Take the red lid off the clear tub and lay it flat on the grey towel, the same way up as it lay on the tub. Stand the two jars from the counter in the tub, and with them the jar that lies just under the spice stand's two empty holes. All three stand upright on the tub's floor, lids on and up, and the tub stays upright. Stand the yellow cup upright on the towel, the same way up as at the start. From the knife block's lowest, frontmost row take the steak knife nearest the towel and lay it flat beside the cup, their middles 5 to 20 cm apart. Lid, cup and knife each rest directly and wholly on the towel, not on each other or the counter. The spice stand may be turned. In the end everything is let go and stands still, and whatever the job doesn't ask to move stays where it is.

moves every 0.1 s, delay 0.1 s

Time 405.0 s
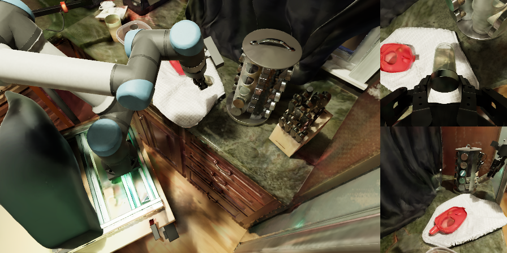C560 R505658394511593534539528412041

R463496568494516517490
R460496566494515516490
R454496563494514515490
R452495561494513514490
R448494558495512513490
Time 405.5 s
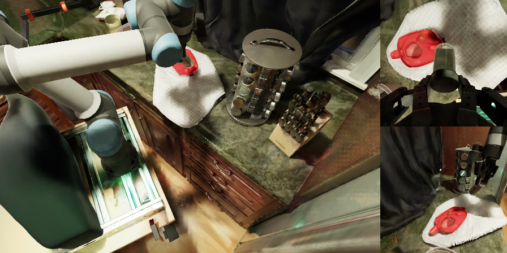C560 R486657424491597523509524403041

R447494557496511512490
R445495556496511512490
R445495556496511512490
R445495556496511512490
R444494556496510512490
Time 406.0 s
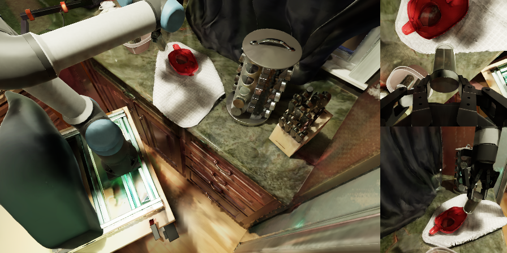C560 R461656450476595519487516402041

R448497559496510512490
R451501562496511512490
R463507563496511512490
R472511562497510511490
R485511549498507508490
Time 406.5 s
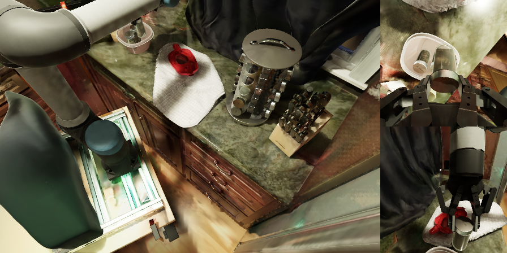C560 R438658479460590517467503406041

R491509536499505506490
R497503517499502503490
R499500508
R500497502
R500498502
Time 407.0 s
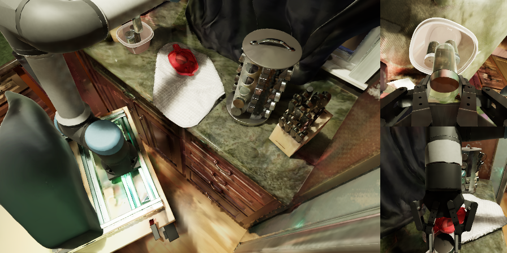C560 R436661488456588517463499407041

R500498502
hold
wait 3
R500509500
R501518500
R500534500
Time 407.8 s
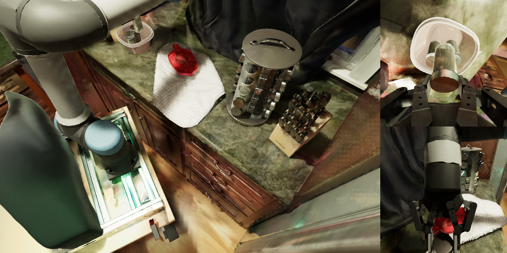C560 R436663488456588517463500407041

R500543500
R500546499
R500542498
R499532498
R499525498
